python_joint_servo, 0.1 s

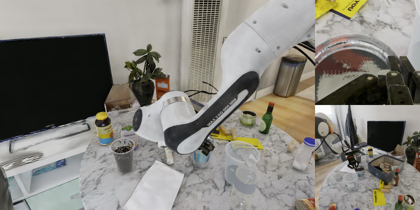R joints 15 51 14 -85 -44 86 -23, 535 86 120, -29 -77 -57, -94 35 0, 7. Camera 267 612 584, 65 -61 -44, -69 -72 -2
arm.servo_j([0.253, 0.888, 0.245, -1.492, -0.771, 1.508, -0.409])
arm.gripper.move(0.007)

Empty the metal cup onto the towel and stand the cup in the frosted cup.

arm.servo_j([0.245, 0.881, 0.254, -1.506, -0.769, 1.514, -0.406])
arm.gripper.move(0.000)
